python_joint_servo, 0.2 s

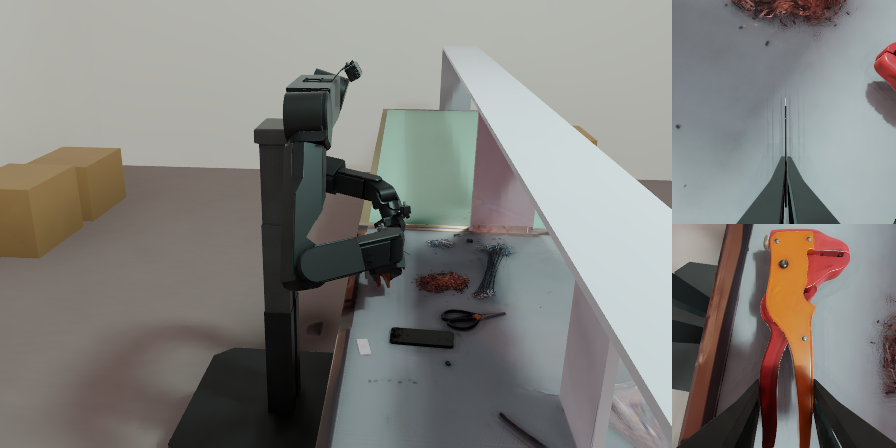R joints -3 31 36 -106 -26 60 59, 304 -82 42, -10 50 -86, 99 16 -2, 41. L joints -17 -31 -13 110 21 -34 -48, 350 166 38, 33 -47 -82, -82 -57 0, 2. Torso joints 72. Base. Camera 339 -1732 798, -9 93 -34, 99 10 0
right.servo_j([-0.046, 0.538, 0.629, -1.847, -0.458, 1.054, 1.029])
right.gripper.move(0.041)
left.servo_j([-0.302, -0.540, -0.226, 1.920, 0.360, -0.590, -0.839])
left.gripper.move(0.002)
torso.move(0.072)
base.move(0.000, 0.000, 0.000)

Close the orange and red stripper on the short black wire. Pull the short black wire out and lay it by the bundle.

right.servo_j([-0.046, 0.539, 0.629, -1.848, -0.457, 1.054, 1.030])
right.gripper.move(0.000)
left.servo_j([-0.314, -0.549, -0.216, 1.936, 0.370, -0.587, -0.844])
left.gripper.move(0.000)
